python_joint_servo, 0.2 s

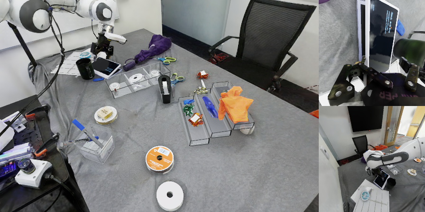R joints 23 69 10 -48 -5 88 -79, 562 324 46, -46 -17 -87, -83 -26 49, 88. Camera 284 -741 613, 39 62 -68, 82 -58 -5
arm.servo_j([0.407, 1.212, 0.178, -0.843, -0.090, 1.538, -1.380])
arm.gripper.move(0.088)

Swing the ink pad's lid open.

arm.servo_j([0.367, 0.963, 0.199, -1.211, -0.077, 1.689, -1.381])
